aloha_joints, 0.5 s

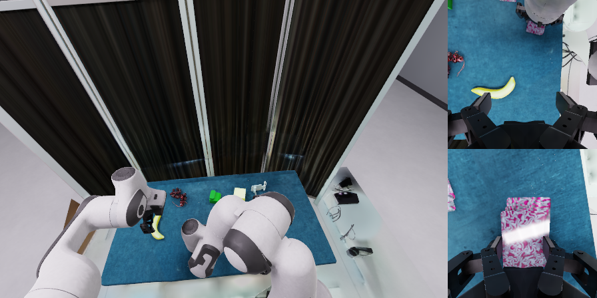R joints 25 19 22 -148 -21 164 125, 272 87 17, -2 1 -100, -97 26 3, 53. L joints -1 -40 0 -153 0 112 45, 330 246 312, -1 -1 -100, -100 2 1, 85. Camera -46 -65 1108, 70 -1 -71, -4 -100 -4
[-0.013, -0.697, 0.005, -2.674, 0.001, 1.962, 0.792, 1.00, 0.433, 0.335, 0.376, -2.577, -0.364, 2.862, 2.186, 0.62]

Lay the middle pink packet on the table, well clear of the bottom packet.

[-0.013, -0.697, 0.005, -2.674, 0.001, 1.962, 0.792, 1.00, 0.399, 0.299, 0.428, -2.590, -0.311, 2.834, 2.150, 0.43]
